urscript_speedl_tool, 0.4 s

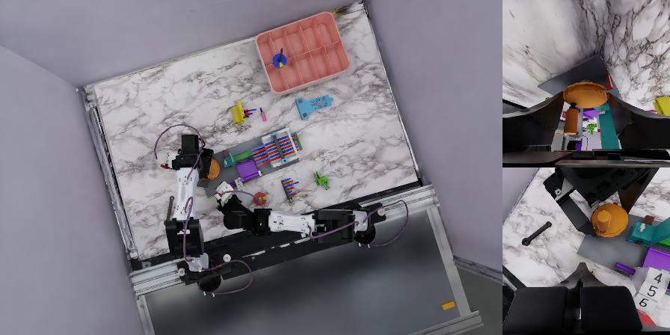R -123 1394 -39, -71 49 51, 66 20 72, 0. L -165 1422 68, 1 100 -1, 16 0 99, 82. Camera 1462, 0 100 5, 100 0 0

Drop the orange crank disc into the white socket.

speedl(in_tool([0.000, 0.000, 0.000, 0.00, 0.00, 0.00]), a=5) # right
rq_move(255) # right
speedl(in_tool([-0.002, -0.002, 0.023, 0.00, 0.00, 0.00]), a=5) # left
rq_move(137) # left
